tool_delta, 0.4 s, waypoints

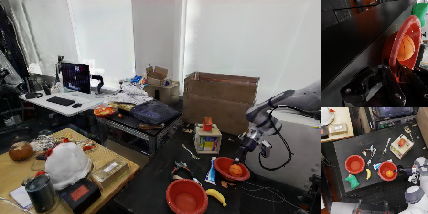R 414 619 669, -64 55 -55, -41 -84 -36, 15. Camera 653, 0 38 92, 100 0 0

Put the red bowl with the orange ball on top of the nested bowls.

R500557464507500500501
